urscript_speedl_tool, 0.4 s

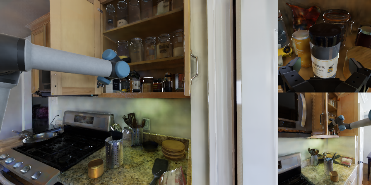R -49 -103 868, 43 38 82, 88 1 -47, 85. Camera 518, 0 0 100, 100 1 0

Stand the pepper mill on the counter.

speedl(in_tool([0.001, 0.001, -0.003, 0.00, 0.00, 0.00]), a=5)
rq_move(0)
